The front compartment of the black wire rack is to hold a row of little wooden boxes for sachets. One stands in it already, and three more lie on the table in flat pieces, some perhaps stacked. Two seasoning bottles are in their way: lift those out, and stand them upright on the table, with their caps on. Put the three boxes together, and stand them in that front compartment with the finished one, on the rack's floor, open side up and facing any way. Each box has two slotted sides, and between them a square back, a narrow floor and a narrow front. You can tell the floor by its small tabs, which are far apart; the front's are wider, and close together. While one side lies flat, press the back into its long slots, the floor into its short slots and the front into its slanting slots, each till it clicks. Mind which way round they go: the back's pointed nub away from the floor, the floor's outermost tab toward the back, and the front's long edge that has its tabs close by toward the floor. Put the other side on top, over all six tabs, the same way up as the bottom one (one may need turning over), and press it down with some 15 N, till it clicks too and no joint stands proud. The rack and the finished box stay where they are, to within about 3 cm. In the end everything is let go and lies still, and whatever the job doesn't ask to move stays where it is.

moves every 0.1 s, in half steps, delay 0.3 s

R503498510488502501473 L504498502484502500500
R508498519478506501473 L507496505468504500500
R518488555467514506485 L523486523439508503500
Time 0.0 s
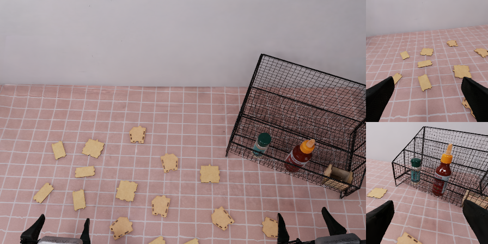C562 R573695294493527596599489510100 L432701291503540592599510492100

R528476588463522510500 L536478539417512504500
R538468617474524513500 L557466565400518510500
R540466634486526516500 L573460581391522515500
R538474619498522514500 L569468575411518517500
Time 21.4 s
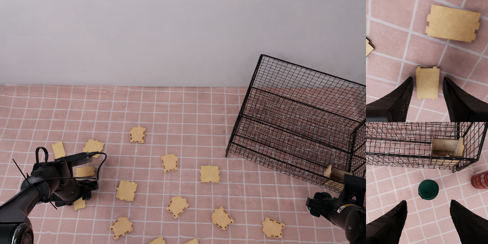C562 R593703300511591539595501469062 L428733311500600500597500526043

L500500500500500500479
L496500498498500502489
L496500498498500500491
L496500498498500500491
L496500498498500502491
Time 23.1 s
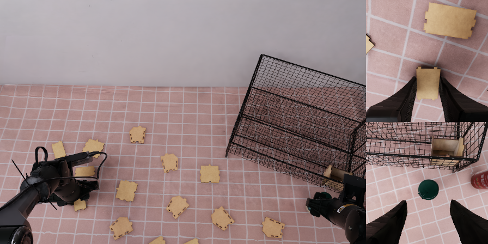C562 R593703300511591539595501470062 L429730310500600499597500526032

L493480505
L493480505
L496484503
L498490502
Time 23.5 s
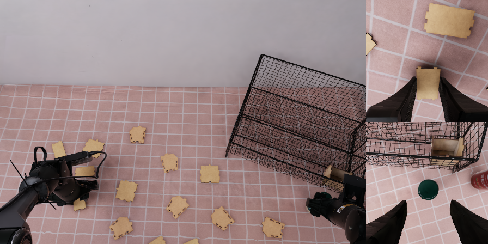C562 R594703300512591539595501470062 L429730310500600499597500526032

L498494502
hold
hold
hold
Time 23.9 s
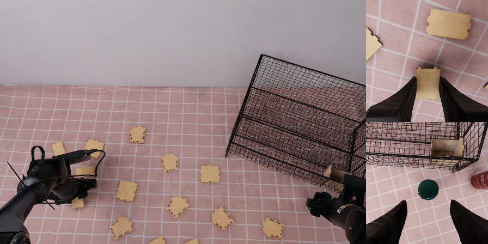C562 R594703300512591539595501470062 L428728311500600499597501526032

hold
R473494503505494505460 L520492498503490492490
R447490506511488507460 L538482499504480484490
R396480510518476516472 L583462496506458466490
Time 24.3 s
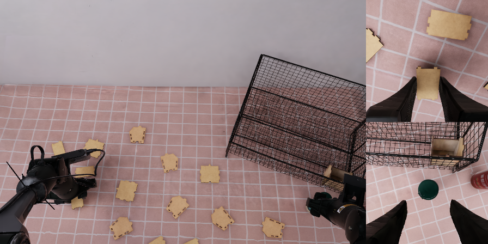C562 R594703300512591539595501470062 L428727311500600499597501526032

R356478509521466527491 L620448492506442450490
R340476507518464534500 L642438489501434442490
R338474507512464536500 L645438487496436437490
R336472508503468539500 L647438486486438434490
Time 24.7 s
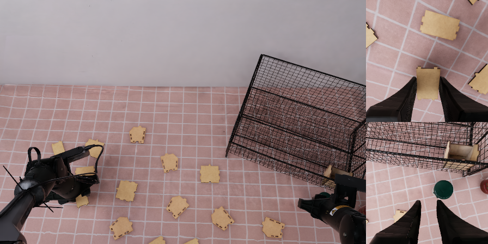C562 R581699301501588547598508483021 L437722312512599505590487542032

R332466510497470538500 L649436486480440431490
R333462512493474537500 L647436486472446432490
R338468511488478535500 L643434485466450431490
R340472511484484532500 L643432487458454432490
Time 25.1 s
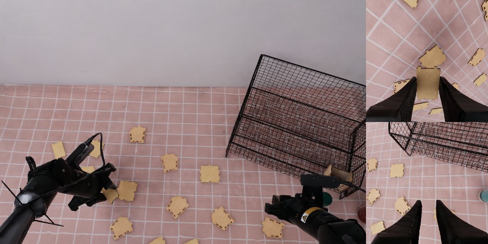C562 R554694302474583549596527505021 L459711311541590512561463570032

R340472509482488532500 L646426490452458430490
R336472508480492532500 L622436493457468442490
R332470510478494532500 L595454495463476455490
R356478507481498526500 L555476497477486475490
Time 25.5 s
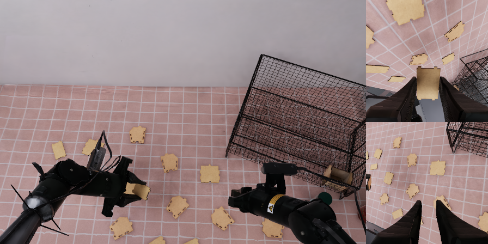C562 R529689304455581538589544513021 L482700309568573511525463590032

R387486504483500522500 L528490499486492486490
R433496502490502513500 L514500500493498493490
R466502500493502507500 L510502499495500495490
R484504500 L508502499
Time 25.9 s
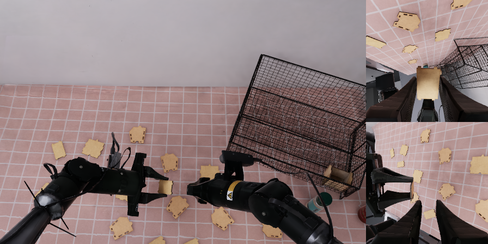C562 R505684305442576529581557511021 L492694309578561509509473596032

R490504501 L508502499
R492506501 L506502499
R492508499 L506500499
R494506499
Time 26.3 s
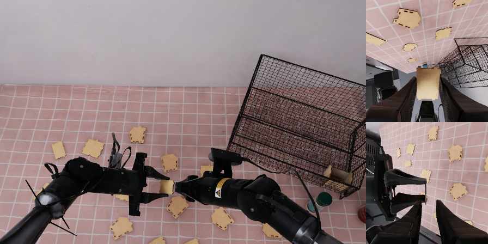C562 R502683306440575528580560510021 L493694309579561509509475596032

R496504500
hold
hold
hold
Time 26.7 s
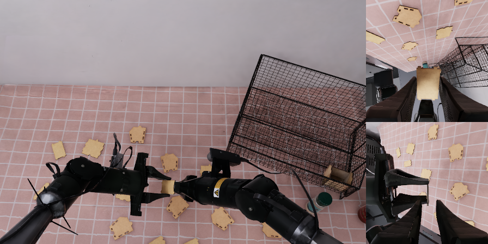C562 R501684306440575527580560508021 L493694309580560508509476597032

hold
R494508501
R487514505
R475526509
R466532512
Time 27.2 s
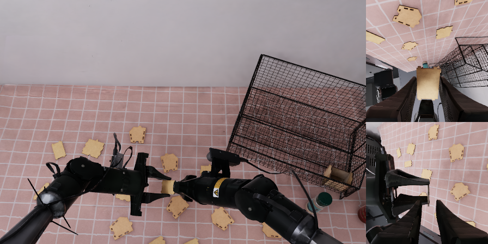C562 R501684306440575527579560508021 L494694309580560508509476597032

R468528512
R474520511
R485506508
R493498505
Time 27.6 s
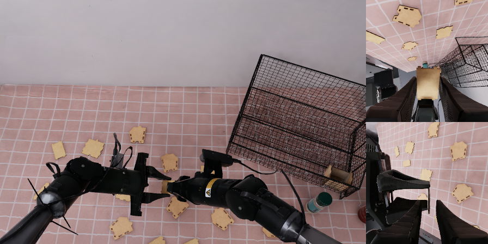C562 R496690307441576526580559508021 L494694309580560508509476597032

R498494504
R498494502
R498494502
R498494502
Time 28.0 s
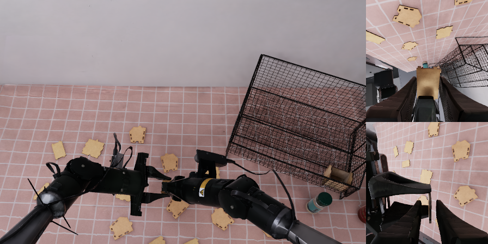C562 R495691308441576527580560508021 L494694309580560508509476597032

R500496502502500500479
R500498502502500500479
R500498502500500500492
R496494500
R496496500
R496496500
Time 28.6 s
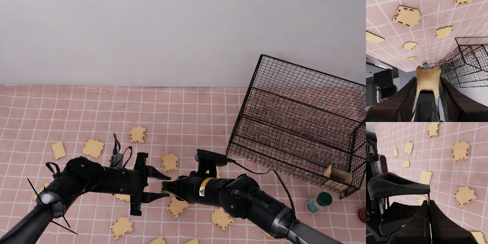C562 R495691308441576527580559508002 L493694309580560508509476597032

R496496500
R498496500
R498496500
R498496500
R498496500 L500500500500500500520
R498496500 L500500500500500500520
L500502500500500500513
R508510501 L496502503
R510512499 L496502503
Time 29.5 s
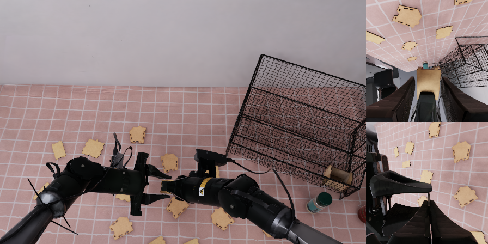C562 R494690308440575527579560508002 L494694308580560508509476597044

R508510499 L496500503
R508510499
R506508499
R504504498
hold
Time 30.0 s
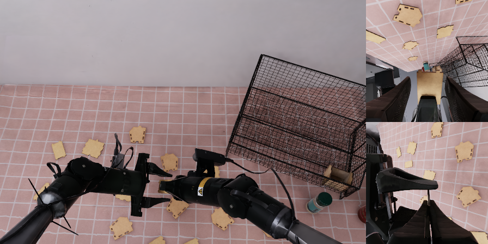C562 R494690308440575527579561508002 L494694308580560507509476597050

hold
hold
hold
L484488498
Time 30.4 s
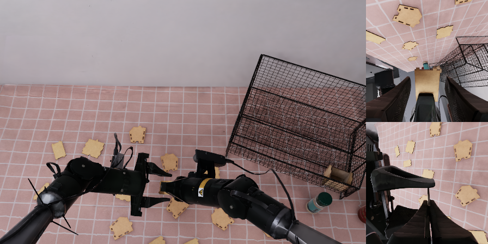C562 R494691307440576526579560508002 L494694308580560508509475597050

L466476496
R498516496502486486499 L447438504512494499500
R499532492501474472499 L436404512526490499500
R498558484500450448499 L439376523541486497500
R501580476500432430499 L444364529547482498500
R504590470497422421499 L456378527545484497500
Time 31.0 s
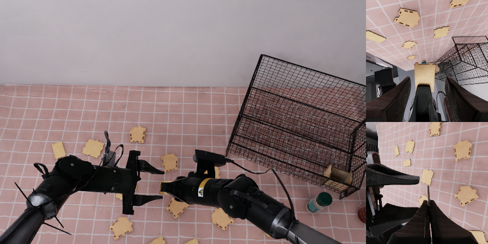C562 R494692308442578525582557512002 L487687310580558513505471595050

R508590469497420421499 L463394524538484499500
R509586473497428427499 L478436511522490501500
R509582477496434431499 L489466505512496501500
R506566485498456451499 L496486500
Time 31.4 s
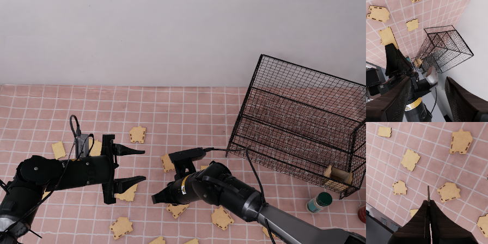C562 R494705305470595507586524545002 L479667315579551534496448586050

R505550491497474471499 L496494498
R502528496499490488499 L498494498
R500512498499496494499 L498494498
R500504500 L498494498
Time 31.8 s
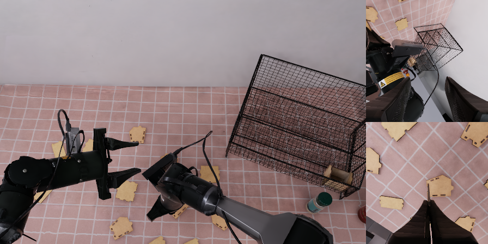C562 R495716302497600501573501568002 L478664316579549538494445583050

L500496498
R500504498
R500504498
R500504498
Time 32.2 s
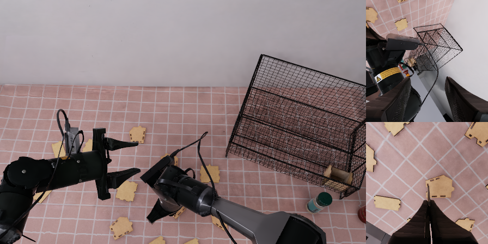C562 R495717302498600501573500569002 L477663316578549538495444583050

hold
hold
hold
hold
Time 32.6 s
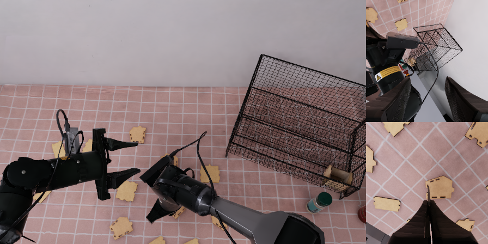C562 R495718302499600501573500569002 L477663316578549538495444583050

R500498498
R500496498500498500499
R498500498
R498504500500496502499
R496512500
R498520502
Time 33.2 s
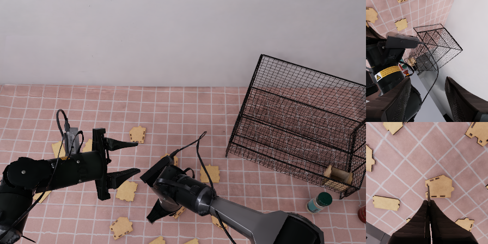C562 R495717302500600501572500569002 L477663316578549538495444583050

R500524502
R500524502
R500518502
R500514502
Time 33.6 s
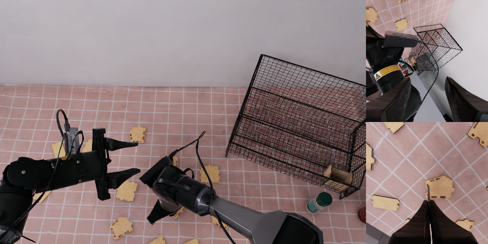C562 R495719302500600500571500571002 L477663316578549538495444583050

R500510500
R500508500
R500508500
R500506500
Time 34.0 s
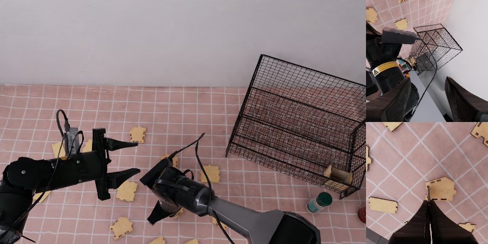C562 R495721302500600500570500571002 L477663316578549538495444583050

R500508500
R500506500
hold
hold
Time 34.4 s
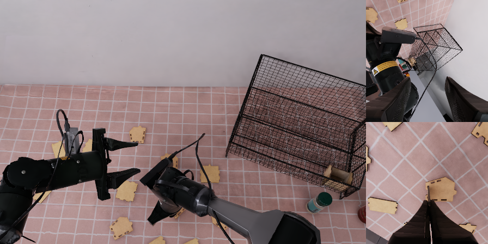C562 R495721302500600500570500571002 L477663316578549538495444583050

hold
hold
R508508499498502496499
R515516496495502493499
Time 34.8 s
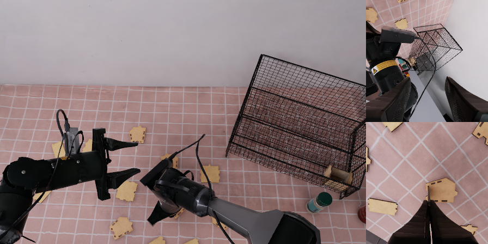C562 R495722302499600500571500571002 L477663316578549538495444583050

R532542486490502483499
R551566478485502474499
R570592468478502465499
R590616458473502454499
R594618455473502454499
R599614452473502454499
R601618448474502452499
R605620444472502452499
R605622446472502450499
R603624448470502450499
R601626450468502450499
R599626452466502448499
R579600461473502458499
R558574471482502470499
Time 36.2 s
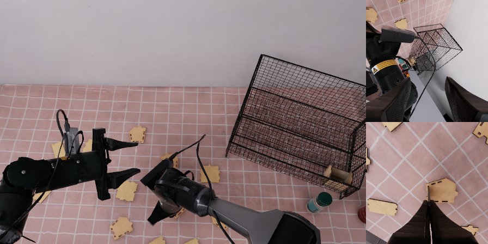C562 R495722302499600500571501571002 L477663316578549538495444583050

R530534484492500487499
R500494496502500502499
R498494498502498502499
R496488498504496502499
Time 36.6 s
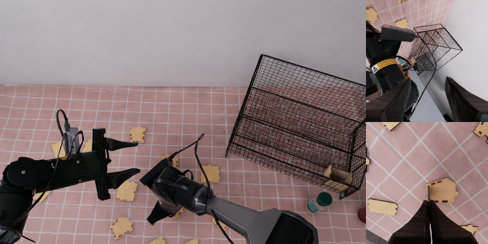C562 R495722302500600499571500570002 L477663316578549538495444583050

R500492496
R501494494
R500494496
R500494496
R500494496
R500494496
R502494496
R502494498
R500496500
R498494500
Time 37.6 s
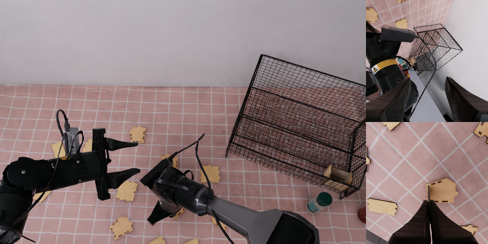C562 R495722302500600500571500571002 L477663316578549538495444583050

R498496500
R498496500
R498496502
hold
hold
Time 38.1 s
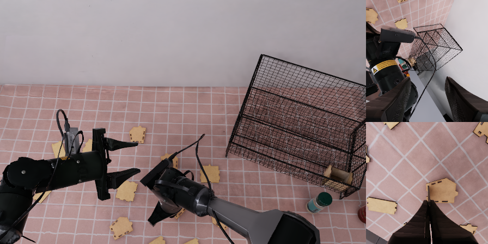C562 R495722302500600500570500571002 L477663316578549538495444583050

R498502500
R498506500
R500506500
R500506498
R500506498
R500506500
R500504500500500500514
R500502500500500500510
R500484500500500500506
R500464500
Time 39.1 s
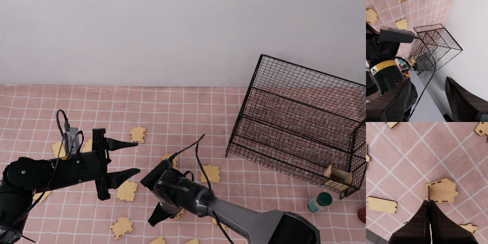C562 R495722301500600500570500572003 L477663316578549538495444583050

R504444500
R506430503
R530440532500512500500
R553454559500522500500
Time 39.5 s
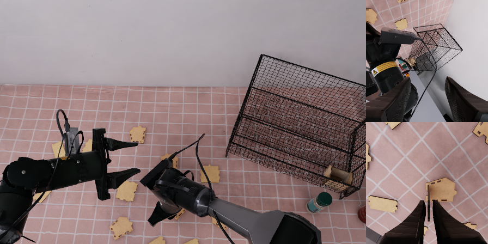C562 R495719301500600500570500571012 L477663316578549538495444583050

R578470588500534500500 L494526501504508515527
R590478602500538502500 L488552503508514531527
R580482590502534502500 L479594504515532556514
R566484574502528502500 L471624509519544573500
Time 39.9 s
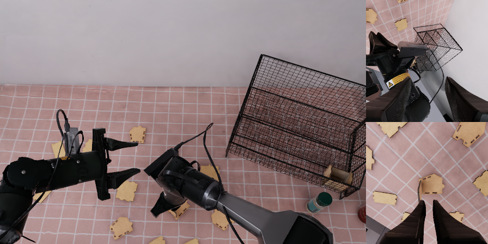C562 R501711308500600501576500565012 L477663316578550538496444583062

R537488543502516502500 L465644510522558583500
R518490520500508502500 L460650511524568585500
R507492507 L463644510520576581500
R503494504 L463636510517578575500
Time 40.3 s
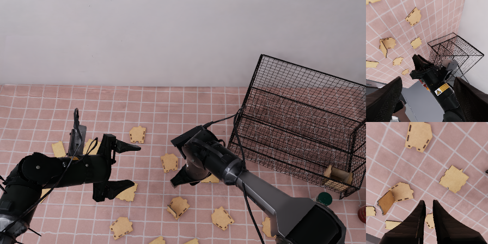C562 R512709321499600502586500551012 L474680315564571527533442574076

R502494502 L465632510513584572500
R502492502 L462630512510590570500
R502494502 L464626512506592565500
R502496500 L465620510503592559500
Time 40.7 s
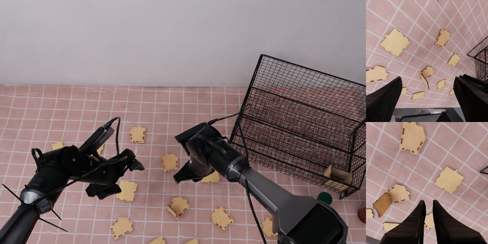C562 R513709322499600502586500550012 L468702315538592512581461543076

L473598509502578549500
L477580509499566538500
L487548508501540522500
L493524507501522510500
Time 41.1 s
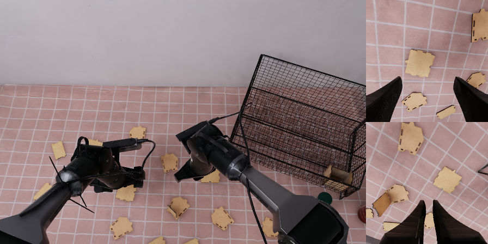C562 R513709322499600502587500550012 L463721316509600500600491496076

L498510504502510504500
L500508502
L500508502
L500508502
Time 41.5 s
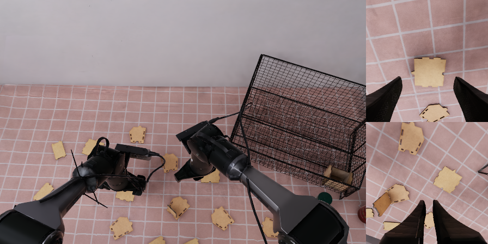C562 R513708322499600502587500550012 L461726317500600500598500480076

L500506500
hold
hold
hold
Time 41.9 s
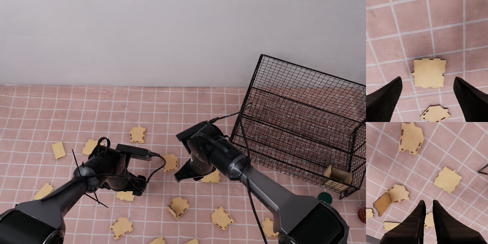C562 R513708322499600502587500550012 L461727317500600500598500479076

hold
L500510500
L500518502
L500528502500500500491
L500532498500500500491
L500528496498500500495
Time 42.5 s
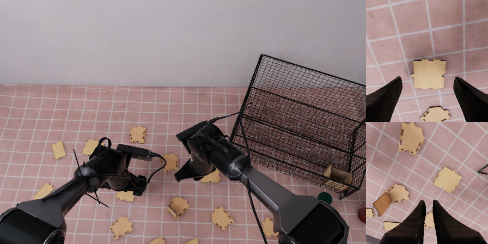C562 R513708322499600502587500550012 L461728318500600500598500478076

L501522494
L501512494
L499508494
L499504494
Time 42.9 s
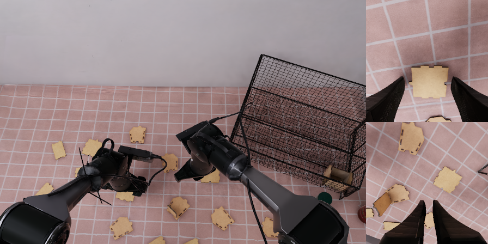C562 R513708322499600502587500550012 L461732318499600501597501478068

L499504494
L499504494
L499504494
L499504494
L499504494
L499504494
L499504494
L499504494
L500504496
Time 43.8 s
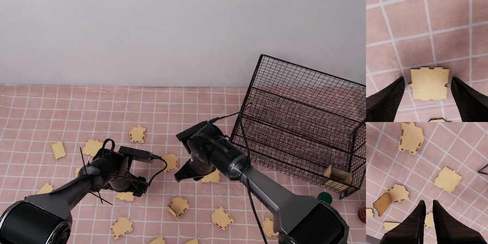C562 R513708322499600502587500550012 L461733318500600501597501477068

L498504496
L498502496
L500502496
L500502496
L498502496
L500502496
L500502496
hold
L500502498500500500480
L500502498500500500480
L496502500500500502489
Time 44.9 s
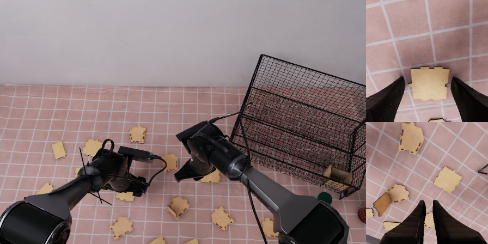C562 R513708322499600502587500550012 L461733318500600501598500478068

L496502500500500502491
L496502500500500502491
L496502502500500502491
L496502502
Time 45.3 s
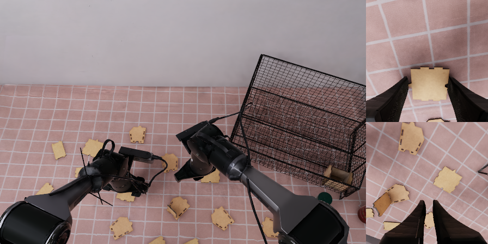C562 R513708322499600502587500550012 L462733318500600501598500478057

L496502502
L496502502
L496500502
L494488501
L494476501
L492468501
L492460503500498502490
L497462512
L500464518508498499490
L503468525512500497490
L503468527512500497490
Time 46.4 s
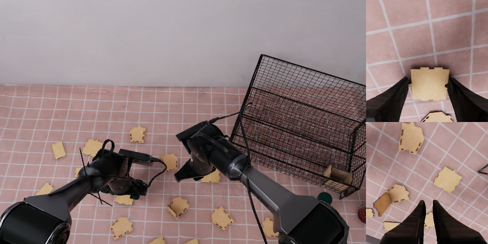C562 R513708322499600502587500550012 L461732314498600495598501478057

L503470527512500497490
L503472527512500497490
L501476522510500499490
L500484516506500499490
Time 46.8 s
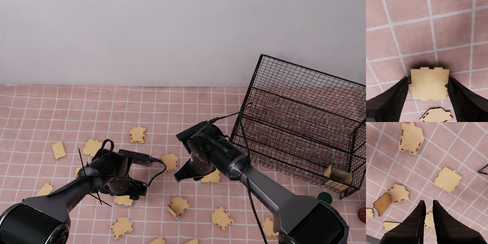C562 R513708322499600502587500550012 L461731314499600496598500478057

L499492510
L500498504
hold
hold
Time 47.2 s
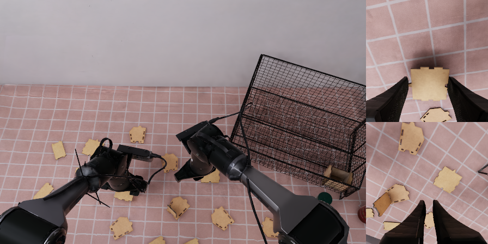C562 R513708322499600502587500550012 L461728317499600500598501478057

hold
R493488491500504514508 L511490495499484490490
R484474484501510528508 L521480492500468482490
R470446468503520555505 L538464488498442466490
R454424462507530577500 L551454482495422455490
R445406455509538590500 L561446479488408446490
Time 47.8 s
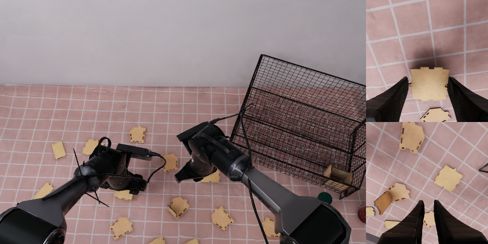C562 R513707320494600501587505548019 L462726318502600501599498483057

R441398455511542592500 L567442478485402442490
R450412466511538576500 L571438480479402437490
R462428477509532560500 L571436482476402435490
R479458491506520535500 L572434485470404434490
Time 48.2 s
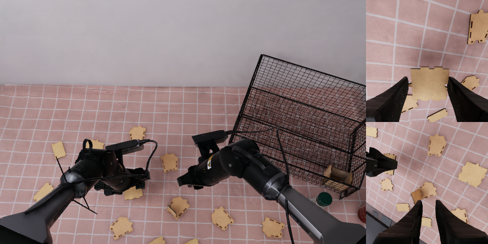C562 R506694311453588509585542532019 L470717315527596504592473528057

R488480499504510517500 L572430487464406433490
R492492501503504506500 L568432488460412435490
R494498503 L566432488456420434490
R494498503 L556444491461434443490
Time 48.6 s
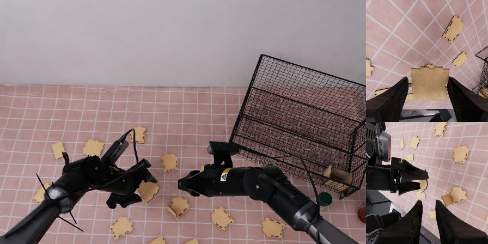C562 R503685308435573520576562522019 L482706311554583512552456573057

R496498503 L547454492463448453490
R496498502 L529474495477468471490
L514490498488482486490
L504502498495492495490
